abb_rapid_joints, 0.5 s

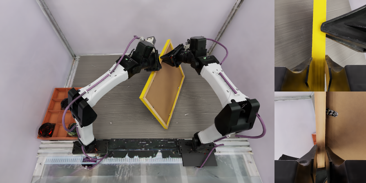R joints 10 90 83 -24 -28 63, 417 -120 296, 66 60 -46, -20 -44 -87, 15. L joints -46 109 109 -32 -3 -35, 374 -87 282, 62 -56 -54, -33 -82 47, 21. Camera -115 14 859, 50 2 -87, 0 -100 -2
T_ROB_R: MoveAbsJ [10.0,90.3,82.7,-23.7,-28.0,62.7], vmax, fine, tool0;
T_ROB_R: g_MoveTo 14.5;
T_ROB_L: MoveAbsJ [-45.7,109.1,108.9,-32.5,-2.8,-35.5], vmax, fine, tool0;
T_ROB_L: g_MoveTo 20.6;

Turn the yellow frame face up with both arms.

T_ROB_R: MoveAbsJ [15.9,80.8,64.5,5.8,-17.2,83.1], vmax, fine, tool0;
T_ROB_R: g_MoveTo 0.3;
T_ROB_L: MoveAbsJ [-44.6,111.0,124.3,-48.5,-2.1,-12.5], vmax, fine, tool0;
T_ROB_L: g_MoveTo 6.7;
